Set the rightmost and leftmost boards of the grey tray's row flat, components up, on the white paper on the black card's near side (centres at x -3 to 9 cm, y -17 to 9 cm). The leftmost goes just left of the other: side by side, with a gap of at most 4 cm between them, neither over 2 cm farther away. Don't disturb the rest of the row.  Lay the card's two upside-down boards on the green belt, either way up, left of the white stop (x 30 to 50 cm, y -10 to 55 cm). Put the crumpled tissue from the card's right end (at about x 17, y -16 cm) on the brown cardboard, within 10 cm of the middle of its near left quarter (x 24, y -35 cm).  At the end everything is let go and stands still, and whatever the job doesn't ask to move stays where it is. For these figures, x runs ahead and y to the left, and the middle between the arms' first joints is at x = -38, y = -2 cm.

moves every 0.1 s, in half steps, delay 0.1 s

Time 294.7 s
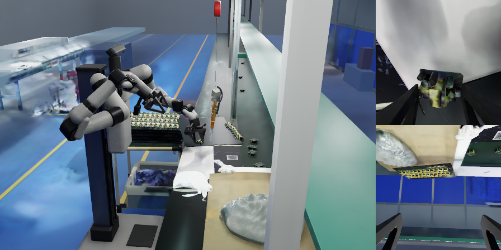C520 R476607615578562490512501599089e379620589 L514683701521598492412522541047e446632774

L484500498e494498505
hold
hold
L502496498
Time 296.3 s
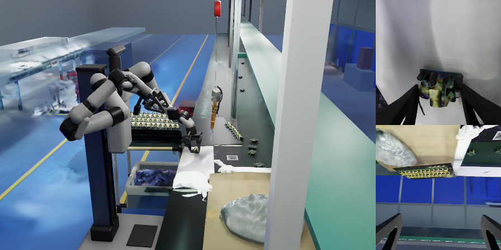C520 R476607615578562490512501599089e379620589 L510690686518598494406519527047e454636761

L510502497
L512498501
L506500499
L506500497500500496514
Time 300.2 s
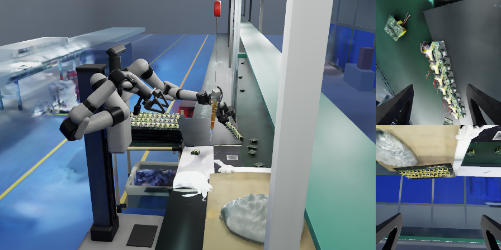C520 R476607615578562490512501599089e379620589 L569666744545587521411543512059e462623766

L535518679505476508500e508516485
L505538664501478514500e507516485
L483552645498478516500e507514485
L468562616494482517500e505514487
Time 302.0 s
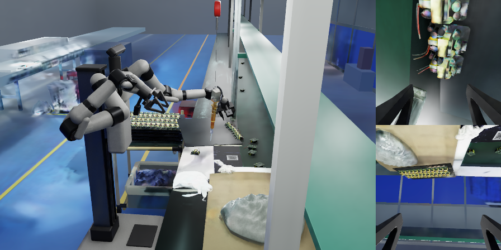C520 R476607615578562490512501599089e379620589 L567680793525593527405529488059e464627761

L504534504
L506524495
L510514495
L508512497
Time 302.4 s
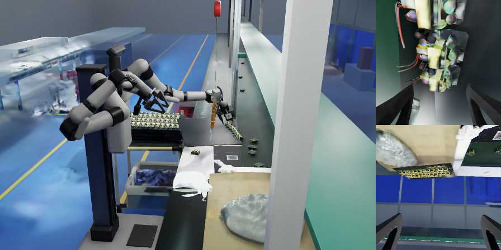C520 R476607615578562490512501599089e379620589 L567687795524593527405528487059e466626759

L506508497
L506504497
L506500497
L504500498
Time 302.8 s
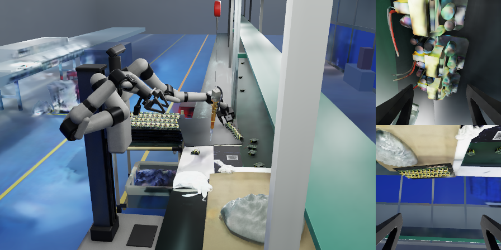C520 R476607615578562490512501599089e379620589 L567689794524593527405528487059e467626758

L504500500502502498495
L504504500502502498495
L504502500502502498490
L502502498500500500490
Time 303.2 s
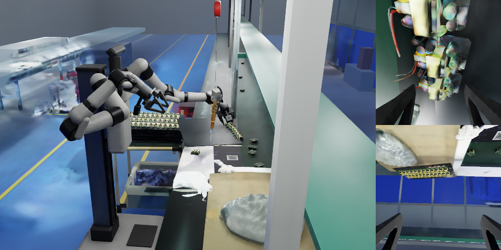C520 R476607615578562490512501599089e379620589 L567690795525593527405529487052e468625758

L504500498500500500490
L504498498500502498490
L506496497500502498490
L504498498500500498490
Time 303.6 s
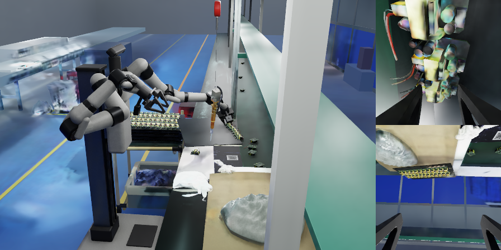C520 R476607615578562490512501599089e379620589 L567690794525593527405529488037e468625757

L498502502500500500490
L498500502500500500490
L500502500500500500490
L498502500500500500495
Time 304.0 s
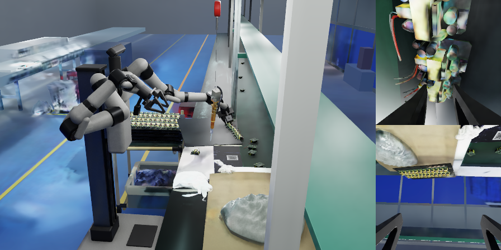C520 R476607615578562490512501599089e379620589 L568689794525593527405529488029e468625757

L500500500500500500495
L497498506500500500495
L497492512500500500505
L498482516
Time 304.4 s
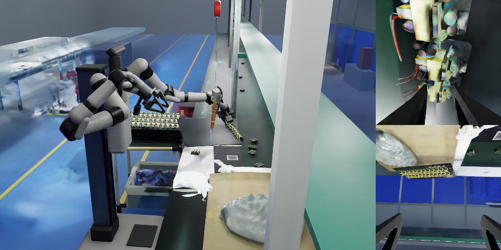C520 R476607615578562490512501599089e379620589 L567689795526593527405530488029e467625758

L497474514
L499464508
L499458506
L496476504
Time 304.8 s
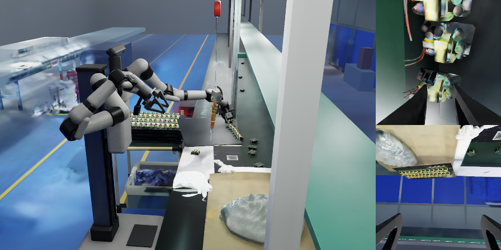C520 R476607615578562490512501599089e379620589 L568682796526593527405530490029e466625760

L495496507
L494504505
L496504502
L496502502
L496502502
L496502502
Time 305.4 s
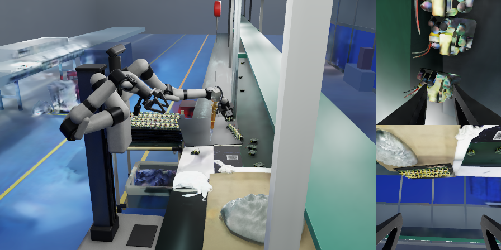C520 R476607615578562490512501599089e379620589 L568681796526593527405530490029e466625761

hold
hold
hold
hold
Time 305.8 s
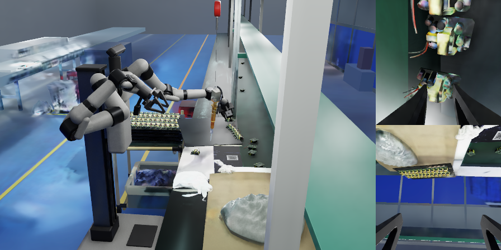C520 R476607615578562490512501599089e379620589 L567682796525593527405529489029e466625761

hold
L502496498e502498500
L509488487506502499500e502498500
L515478472514504499500e502498500
L525466449520508498500e500498500
L525460433522510496500e500498500
L522456417524512496500e498496500
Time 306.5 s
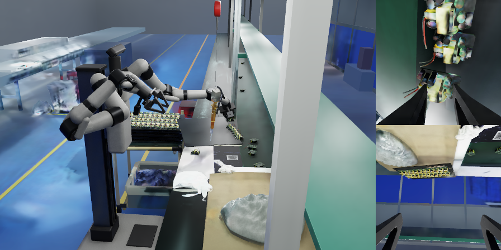C520 R476607615578562490512501599089e379620589 L570679789526590534405530493029e465625761

L517454396523514492500e498496502
L505466375521516492500e496496502
L487476357517518490500e494496503
L466484347511520491500e492496505
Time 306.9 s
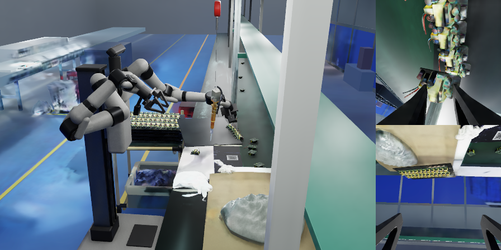C520 R476607615578562490512501599089e379620589 L570673762535583544407535509029e464625761

L443496341505520491500e491496507
L420508345499520494500e489496507
L398518352494520499500e487496509
L382522368490518503500e487496509
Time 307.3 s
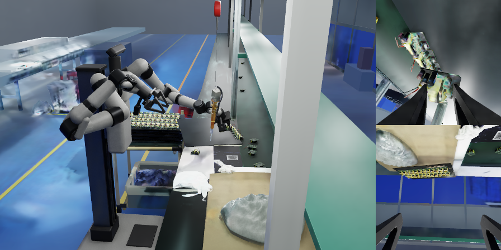C520 R476607615578562490512501599089e379620589 L553676729543583537410537521029e462625763

L373522384486516505500e487496509
L369520401485514508500e487494509
L371516421483510510500e489494509
L385510438485508512500e489494509
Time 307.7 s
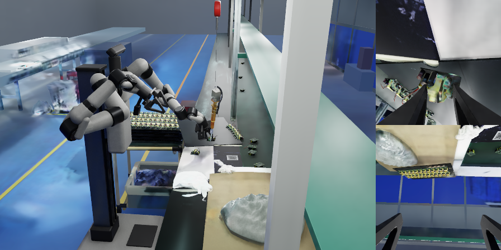C520 R476607615578562490512501599089e379620589 L525682707539589523409533526029e459625764

L407502455487506509500e493494507
L430498469491504507500e494494505
L460496484494502505500e496496504
L487494495e500496502
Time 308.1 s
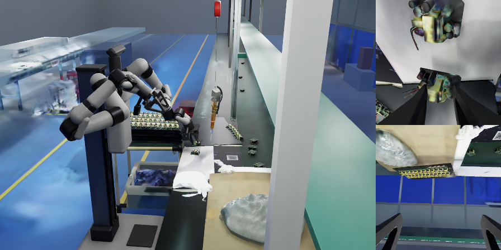C520 R476607615578562490512501599089e379620589 L510684701533593516408528526029e458624765

L500496500
L504496500
L504496498
L504496498
L502496498
L502496498
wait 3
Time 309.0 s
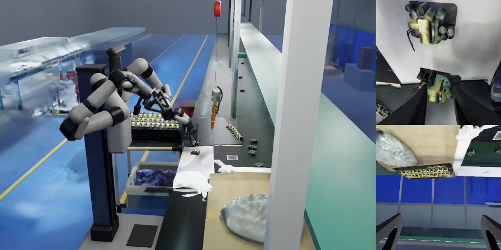C520 R476607615578562490512501599089e379620589 L509683700533593516408528526029e457624765

hold
L502510498
L502522498
L502528498
L498532498e507496491
L500524498e513488491
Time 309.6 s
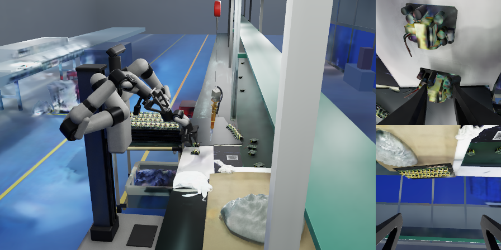C520 R476607615578562490512501599089e379620589 L510686700534593516408529526029e457626765

L502514498
L506506497
L502508498
L500508500
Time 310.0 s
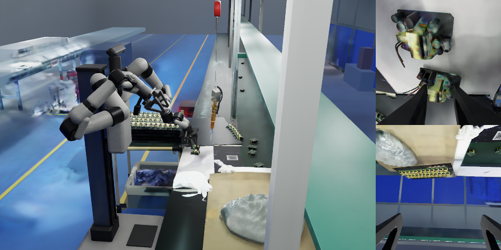C520 R476607615578562490512501599089e379620589 L510689700534593516408529527029e458624764

L500506500e508488497
L500506500500500500514e508488497
L502500500500500500514
L504500498500500500510
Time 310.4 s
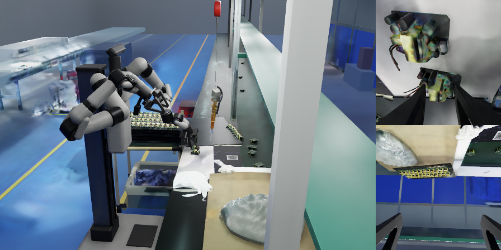C520 R476607615578562490512501599089e379620589 L509690700533593516408529527040e459623764

L502500500
hold
hold
hold
L500490500500498500520
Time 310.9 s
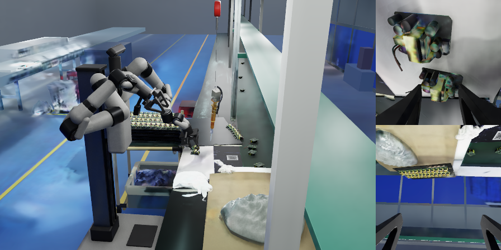C520 R476607615578562490512501599089e379620589 L509690700533593516408529527041e460623764

L500478502500498500520
L498462502500500500512
L490456505
L488452521
